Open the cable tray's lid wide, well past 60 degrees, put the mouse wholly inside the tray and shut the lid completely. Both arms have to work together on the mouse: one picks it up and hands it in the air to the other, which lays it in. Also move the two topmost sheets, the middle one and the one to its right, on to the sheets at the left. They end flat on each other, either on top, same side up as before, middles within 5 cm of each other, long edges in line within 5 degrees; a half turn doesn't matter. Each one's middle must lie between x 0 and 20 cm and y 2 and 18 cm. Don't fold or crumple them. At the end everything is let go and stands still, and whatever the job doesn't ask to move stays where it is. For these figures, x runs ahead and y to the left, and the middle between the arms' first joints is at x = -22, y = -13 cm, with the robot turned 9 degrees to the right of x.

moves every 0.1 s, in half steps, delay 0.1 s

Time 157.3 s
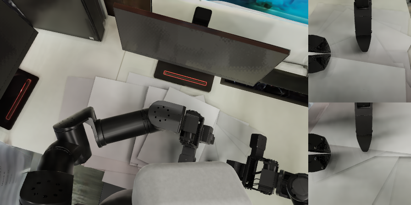C578 R543779255444581516578558479000e609694179 L545779275537592489411539525000e440707266

R504502499 L456500532
R504502499 L461500526
R504504499 L468502522
R504504499 L481502515
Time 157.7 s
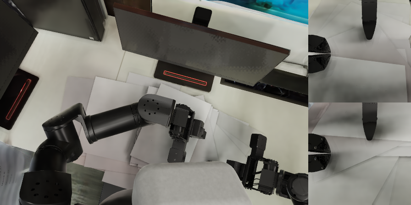C578 R543779255444581516578558479000e609694179 L539778280537592490411539525000e435706267

R504502499 L483502513
R504502499 L483500513
R504504499 L481500513
R504504499 L483500513
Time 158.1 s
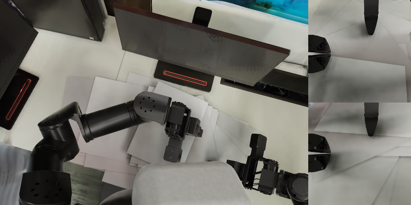C578 R543779255444581516578558479000e609694179 L536778281537592490411538525000e432705268

R504502499 L483500513
R504502499 L483500515
R504504499 L486500512
R504504499 L492502508
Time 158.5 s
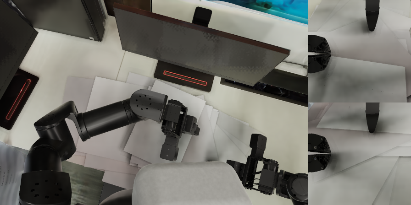C578 R543779255444581516578558479000e609694179 L534778282537592490411538525000e431704268

R504502499 L497502505
R504502499 L497500505
R504504499 L497500505
R504504499 L500500500
R504502499
R504502499
R504504499
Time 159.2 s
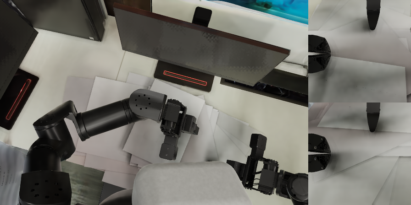C578 R543779255444581516578558479000e609694179 L533778283537592490411538525000e431704268

R504504499
R504502499
R504502499
R504504499
R504504499
R504502499
R504502499
R504504499
R504504499 L507500511
R504502499 L516500521
R504502499 L519500534
R504504499 L519500543
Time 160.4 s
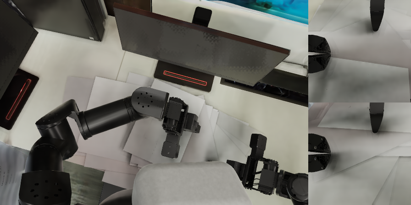C578 R543779255444581516578558479000e609694179 L536778286537592490411538525000e433704269

R504504499 L498500533
R504502499 L481498521500496500500
R504502499 L467498515500492500500
R504502499 L461498516500490500500
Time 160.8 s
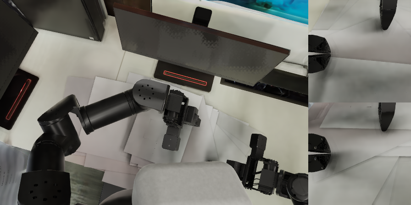C578 R543779255444581516578558479000e609694179 L533778291537592491410538523000e432702271

R504504499 L460498514500490500500
R504504499 L466498513500490500500
R504502499 L473500509500492500500
R504502499 L484500504
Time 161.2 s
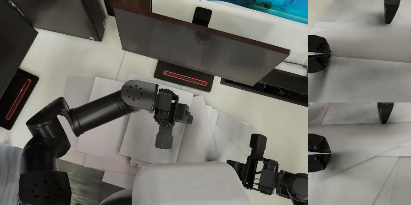C578 R543779255444581516578558479000e609694179 L527778293538592494409538517000e426702269

R504504499 L487500505
R504504499 L485498506500496500500
R504504499 L483498506
R504502499 L485500506500496500500
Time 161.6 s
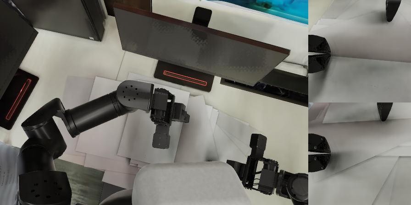C578 R543779255444581516578558479000e609694179 L525777294538592494409538515000e424702268

R504502499 L485500506500496500500
R504504499 L485500506500496500500
R504504499 L491500504
R504504499 L497500503
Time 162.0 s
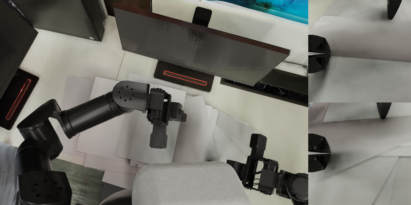C578 R543779255444581516578558479000e609694179 L522777294538592495408538513000e422702268

R504504499
R504502499
R504502499 L500500500
R504504499
R504504499
R504504499
R504504499
R504502499
R504504499
R504504499
R504504499
R504504499
R504502499
R504502499
R504492499
R504482499 L500498500
R502478501
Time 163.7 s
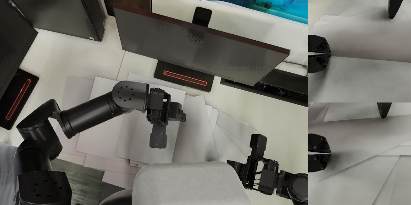C578 R544778254445582515579557478000e610694178 L522778294538593495408538513000e422702267

R499476504 L502496500
R499482504 L502496500
R499488504 L502496500
R496492516 L503496495
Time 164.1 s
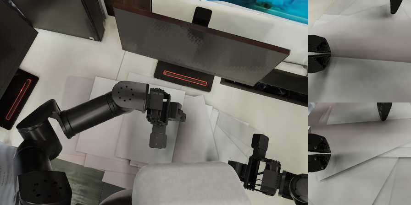C578 R544776254445582515579557478000e610693179 L522777294537593495408538513000e422702267

R490494527 L503496489500502500500
R486496534 L502498485
R484496533 L502500483500504500500
R485496533 L500502484
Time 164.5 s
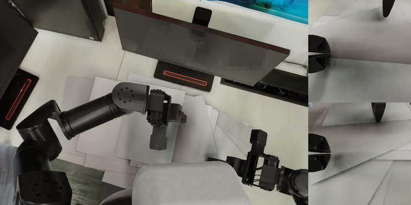C578 R542776259445582515579557478000e609695182 L523777292538593495408538514000e421702267

R485496533 L500500484
R489496523 L501500487
R489494523 L500500485500504500500
R488496528 L499502486
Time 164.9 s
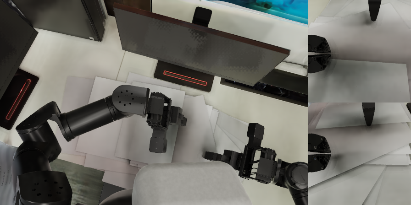C578 R541776263445582515579557478000e608698186 L523777290537593495409538515000e421702266

R485494533 L498502482
R485494533 L498502482500504500500
R485496531 L498500484
R486496528500500500500 L499500486
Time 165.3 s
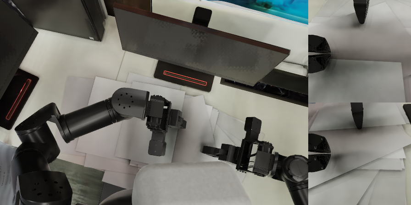C578 R539776269445582515579557478000e606701190 L522777288537593494409538517000e420702265

R487494524 L499500486498502500500
R489496523 L500500490
R491498521 L501500496
R490498519
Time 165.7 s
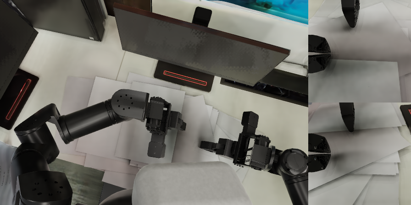C578 R537776272445582515579557478000e604702194 L522777286537593494409538517000e420702265

R492496516
R491498515
R493498514
R493498514
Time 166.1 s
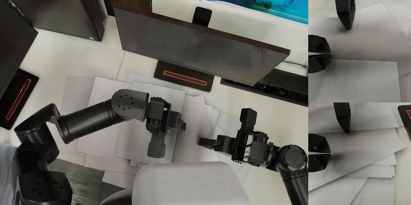C578 R536777275445582515579557478000e603703197 L522777286537593493409538517000e420702265

R493496514
R493496512
R493496512
R493498512
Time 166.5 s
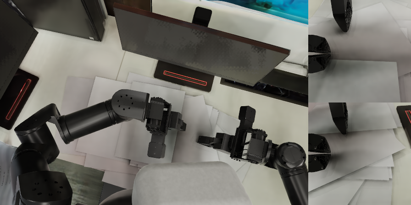C578 R535777276445582515579557478000e603704198 L522777286537593493409538517000e420702265

R493498512
R493496512
R493496514
R493496514
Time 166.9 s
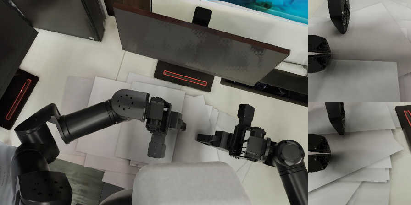C578 R535777278445582515579557478000e602705200 L522777286537593493409538517000e420702265

R493498512
R494496510
R495496505
R497496503
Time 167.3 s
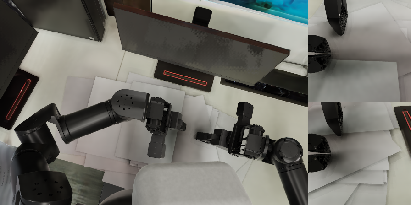C578 R534778280445582515579557478000e601705201 L522777286537593493409538517000e420702265

R497496503
R497494503
R497494503
R497496503
R499496502
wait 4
R500502502
R500504502
R502506500
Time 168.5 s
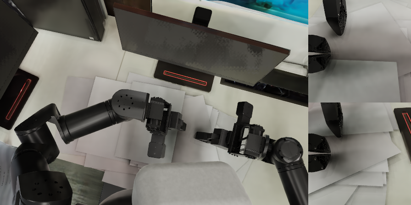C578 R534777280445582515579557478000e601705201 L522777286537593493409538517000e420702265

R500508498
R500508498
R500508498
R500508498
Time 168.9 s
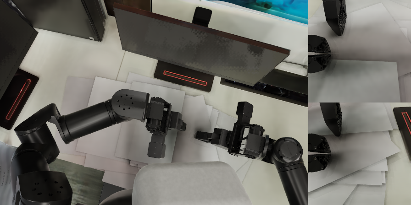C578 R534778280445582516579557478000e601705202 L522777286537593493409538517000e420702265

R500510498
R500500500
R500500500
hold
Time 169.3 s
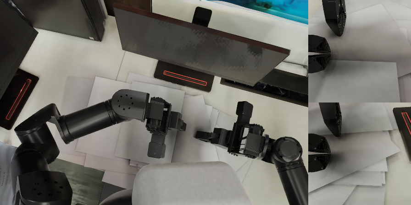C578 R534778281445582516579557478000e601705202 L522777286537593493409538517000e420702265

hold
R501506498
R505508495
R507508494
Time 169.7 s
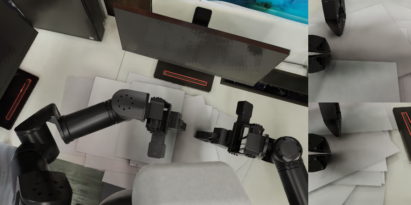C578 R534778281445582516579558478000e601705202 L522777286537593493409538517000e420702265

R507508494
R507508494
R505508497
R505508497
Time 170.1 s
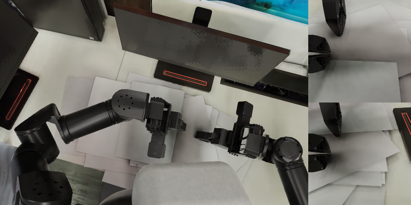C578 R534778281444581516579558479000e601705202 L522777286537593493409538517000e420702265

R505506497
R505506497
R505506497
R505506497
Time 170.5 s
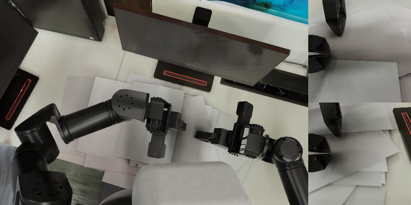C578 R534778280444581516579558478000e601705202 L522777286537593493409538517000e420703265

R505506497
R505506497
R503506497 L500502500
R503504497 L500504500
R503504497 L500504500
R505506497 L500504500
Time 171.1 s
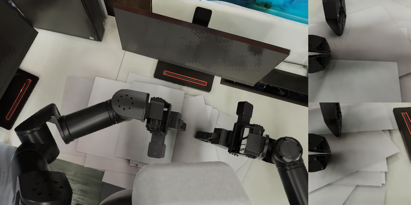C578 R534778280444581516579558478000e601705202 L522777286537593493409538517000e420703265

R503506497 L500504500
R503504497 L500506500
R503504497 L500506500
R503506497 L500506500
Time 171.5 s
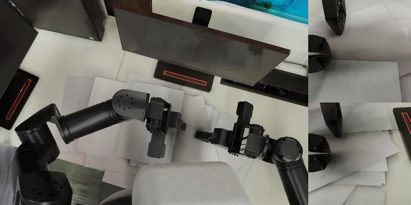C578 R534778280444581516579558478000e601705202 L522778286537593493409538517000e420703265

R503506497 L500500500
R503506497
R503506497
R503506497
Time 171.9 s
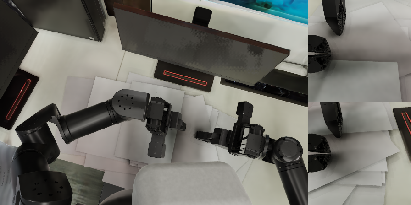C578 R534778280444581516579558478000e601705202 L522778286537593493409538517000e420703265

R503506497
R503506497 L488502503
R503506497 L476502504
R503506497 L461502508
R503506497 L451502510
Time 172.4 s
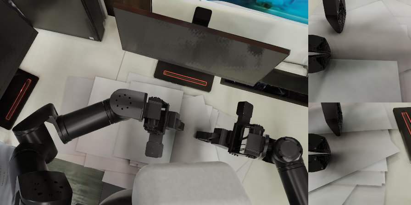C578 R534778280444581516579558478000e601705202 L518778286537592493409538518000e417701265

R503504497 L450502513
R503504497 L455502511
R503506497 L463502509
R503506497 L478502503
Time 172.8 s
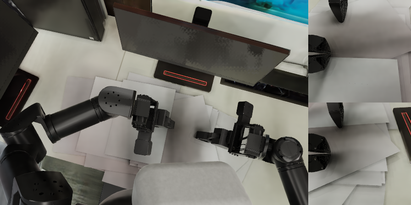C578 R534778280444581516579558478000e601705202 L510778288537592493409538518000e411699264

R503506497 L482502502
R503506497 L482502502
R503506497 L481502505
R503506497 L481502505
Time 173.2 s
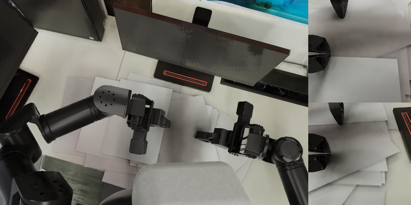C578 R534778280444581516579558478000e601705202 L507778289537593493409538518000e409697264

R503506497 L483502504
R503506497 L483502504
R503506497 L484502504
R503506497 L488502503
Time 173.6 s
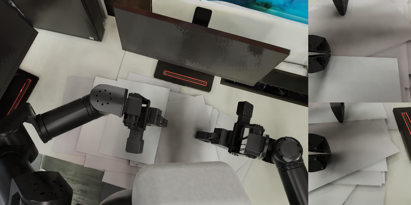C578 R534778280444581516579558478000e601705202 L505778289537592493409538518000e407696263

R503506497 L494502501
R503506497 L496502499
R503506497
R503506497 L500500500
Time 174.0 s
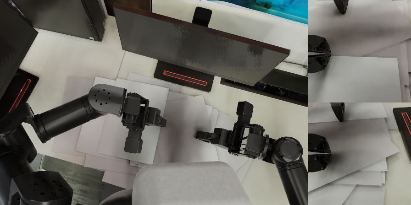C578 R534778280444581516579558478000e601705202 L504778289537593493409538517000e406696263

R503506497
R503506497
R503506497
R503506497
R503506497
R503506497
R503506497
R503506497
R503506497
R503506497
R503506497
R503506497 L486500501
R503506497 L472500505
R503506497 L459500508
R503506497 L455500509
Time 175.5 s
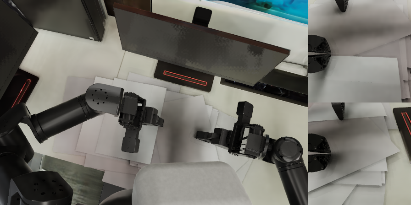C578 R534778280444581516579558478000e601705202 L500778290537592493409538517000e404694263

R503506497 L452502508
R503506497 L452504508
R503506497 L456504507
R503506497 L463504507
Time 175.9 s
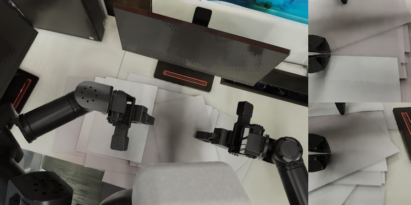C578 R534778280444581516579558478000e601705202 L492778292538592493409538517000e399690262

R503506497 L467504506
R503504497 L477504506
R503504497 L481502505
R503506497 L482502502
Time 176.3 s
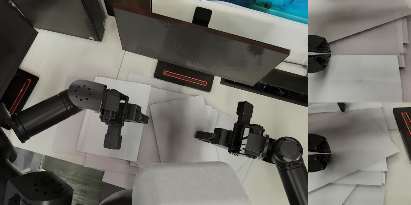C578 R534778280444581516579558478000e601705202 L488779292538592493409538517000e397688261

R503506497 L478502503
R503506497 L480502503
R503506497 L480502503
R503506497 L483502504
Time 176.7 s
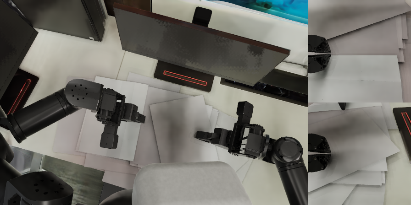C578 R534778280444581516579558478000e601705202 L485779293538592493409538517000e395687261

R503506497 L486502503
R503506497 L492502502
R503506497 L496502501
R503506497 L496502501
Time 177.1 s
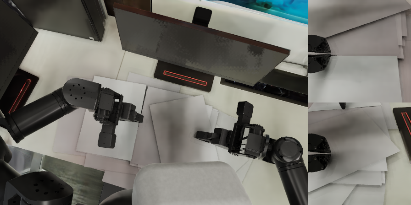C578 R534778280444581516579558478000e601705202 L484779293537592493409538517000e395686261

R503506497 L496502501
R503506497 L500500500
R503506497
R503506497
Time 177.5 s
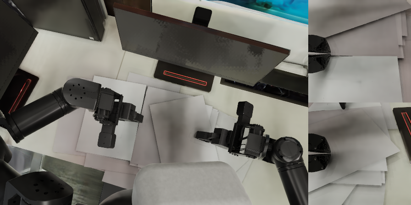C578 R534778280444581516579558478000e601705202 L483779293537593493409538517000e395686261

R503506497
R503506497
R503506497
R503506497
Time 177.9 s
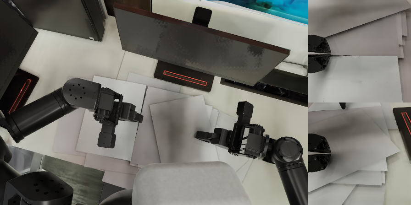C578 R534778280444581516579558478000e601705202 L483779293537593493409538517000e394686261

R503506497
R503506497
R503506497
R503506497
R503506497
R503504497 L494500500
R503506497 L488500501500502500500
R503506497 L488500501
R503506497 L486502503500502500500
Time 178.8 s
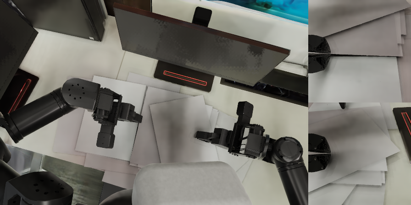C578 R534778281444581516579558478000e601705202 L482779293537593493409538518000e394686261

R503506497 L486502503
R503504497 L485502506500502500500
R503504497 L491500504
R503506497 L495498505
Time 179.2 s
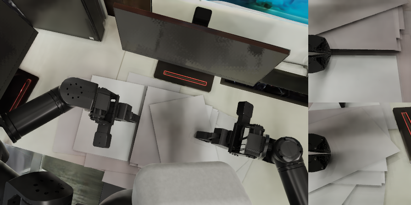C578 R534778280444581516579558478000e601705202 L480780293537593492409538519000e393685261

R503506497 L499498502
R503504497 L500498502
R503504497 L500498502
R503504497
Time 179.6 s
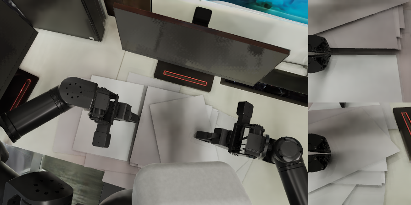C578 R534778280444581516579558478000e601705202 L480779293537593492409538519000e393685261

R503504497
R503506497
R503506497
R503504497
R503504497
R503504497
R503480497 L500474502
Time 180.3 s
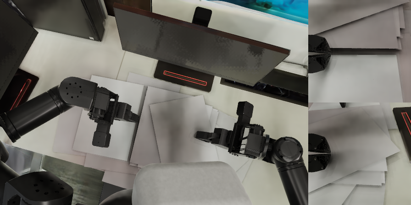C578 R534778280444581516579558478000e601705202 L480779293537593492409538519000e393684261

R503456497 L500450502
R497444503 L501444504
R495450505 L500456502
R497466503 L500472502
